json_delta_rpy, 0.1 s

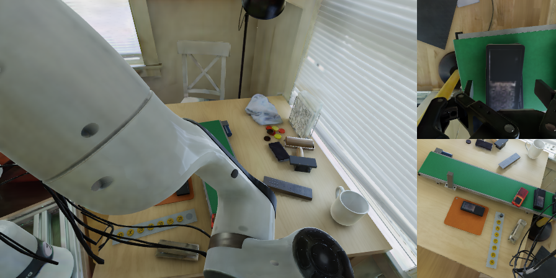R 447 -357 80, 0 0 -100, 42 91 0, 88. Camera 303 -359 679, 38 63 -68, 85 -53 -2

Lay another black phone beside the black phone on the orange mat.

{"arm": {"position": {"x": -0.3, "y": -0.4, "z": 0.0}}}
